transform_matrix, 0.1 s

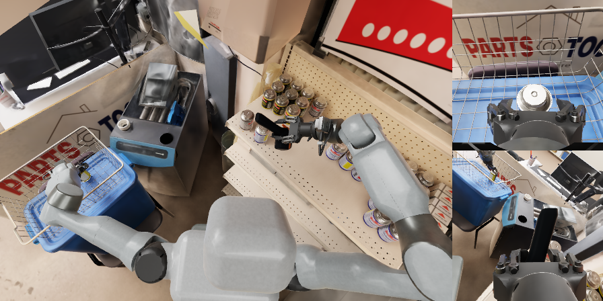R 466 -160 221, 38 65 -65, 90 -11 42, 53. L 432 858 -234, 37 45 -81, 74 -67 -4, 89. Camera -13 -2 945, 47 2 -89, 5 -100 0
right matrix: -0.207 0.899 0.385 0.466 0.752 -0.105 0.651 -0.160 0.626 0.424 -0.654 0.221; gripper: 0.053
left matrix: 0.563 0.739 0.371 0.432 0.584 -0.673 0.454 0.858 0.585 -0.039 -0.810 -0.234; gripper: 0.089

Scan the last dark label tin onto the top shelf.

right matrix: -0.207 0.899 0.385 0.466 0.751 -0.106 0.651 -0.160 0.626 0.424 -0.654 0.221; gripper: 0.013
left matrix: 0.561 0.739 0.374 0.433 0.583 -0.673 0.455 0.859 0.587 -0.037 -0.809 -0.242
